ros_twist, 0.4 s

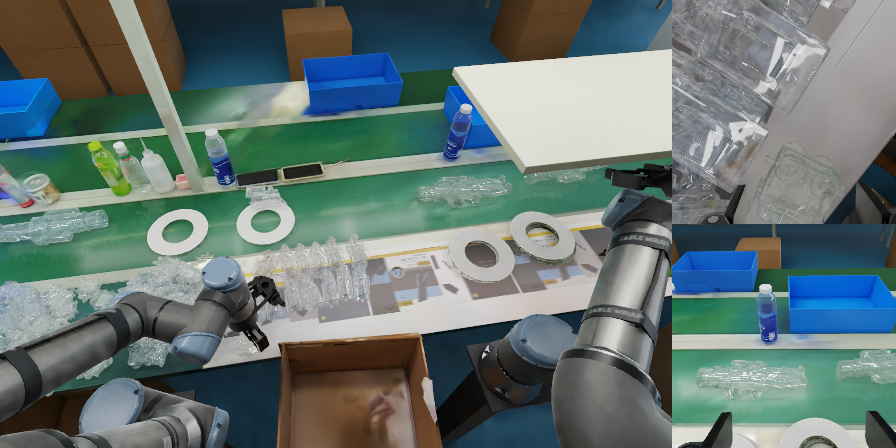R 260 -660 429, 84 0 -54, 0 -100 1, 88. L 181 205 46, 0 0 -100, -81 -59 0, 75. Camera -221 47 960, 63 -10 -77, -16 -99 0

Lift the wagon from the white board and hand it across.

right_twist: {linear: {x: 0.000, y: 0.000, z: 0.000}, angular: {x: 0.00, y: 0.00, z: 0.00}}
right_gripper: {position: 0.088}
left_twist: {linear: {x: 0.000, y: 0.000, z: -0.008}, angular: {x: 0.00, y: 0.00, z: 0.00}}
left_gripper: {position: 0.075}
